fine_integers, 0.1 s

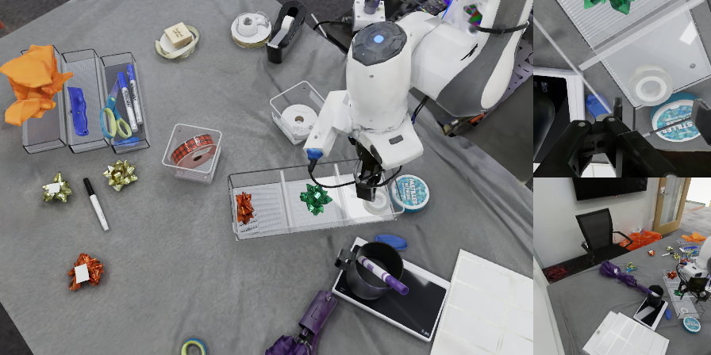R 454 111 85, -5 21 -98, -92 -39 -3, 67. Camera 863 257 863, -30 -34 -89, -75 66 0
45400,11068,8538,-24970,16384,2372,6661

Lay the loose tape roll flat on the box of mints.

45486,11568,5870,-25033,16409,2344,6709
